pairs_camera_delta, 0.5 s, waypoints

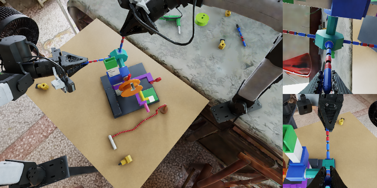R -51 -188 533, -81 46 37, -34 -88 34, 7. L -194 -110 594, 90 -23 37, -19 56 81, 13. Camera 709, -2 -37 -93

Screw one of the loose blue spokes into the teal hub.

R: position x=+0 y=+0 z=+0 grip=-3 | L: position x=+6 y=-1 z=+2 rotation rx=-3.7 ry=+1.3 rz=-1.4 grip=+18
